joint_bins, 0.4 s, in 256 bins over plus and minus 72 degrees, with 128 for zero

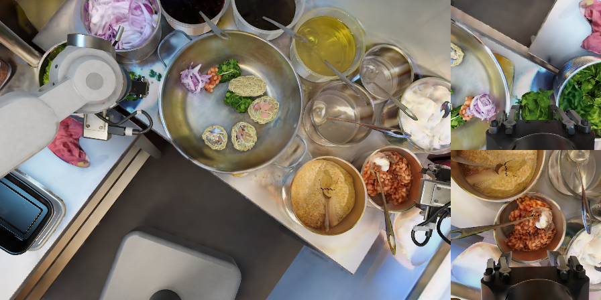R joints -106 -58 49 67 42 5 -66, 603 -400 172, 15 -12 -98, 97 19 13, 59. L joints 115 53 -78 -81 -1 -41 58, 601 248 136, 22 2 -97, -22 98 -3, 41. Camera 448 54 949, 11 -5 -99, 33 -94 8

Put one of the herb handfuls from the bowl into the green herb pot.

128 128 128 128 128 128 128 171 111 107 149 113 161 118 100 111
